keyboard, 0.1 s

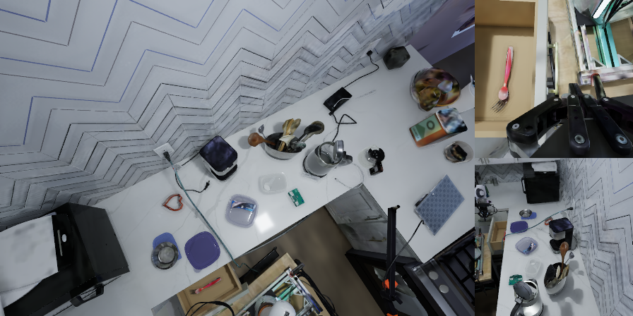R -147 1344 -470, 47 86 22, 49 -4 -87, 2. Camera 1348, 0 95 30, 100 0 0

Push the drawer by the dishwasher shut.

> a1 f12 i2 j2 x2
